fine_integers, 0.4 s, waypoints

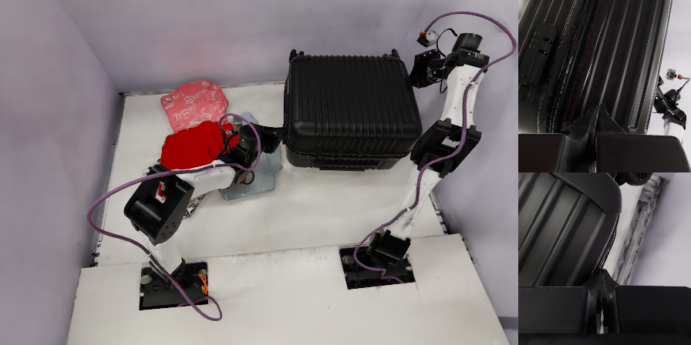R 541 -518 190, 74 22 -64, 33 -94 5, 0. L 394 -64 168, 80 -54 -28, 23 -15 96, 0. Camera -121 41 884, 46 -2 -89, -9 -100 -2
54118,-51831,18972,-27135,-4864,-12844,0,39434,-6432,16793,16803,8956,6693,0

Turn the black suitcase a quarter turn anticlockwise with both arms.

54941,-50068,17430,-26576,-4787,-12563,0,37997,-6751,15613,17007,9784,7097,0
